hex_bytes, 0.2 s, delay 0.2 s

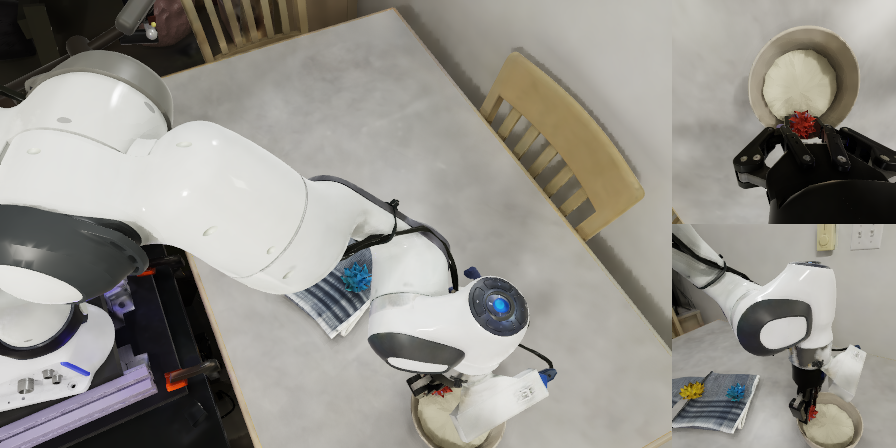R 171 869 225, -2 100 1, -90 -1 -44, 45. Camera 931, 0 85 52, 100 0 0

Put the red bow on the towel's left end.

8018027FA8008008007CB
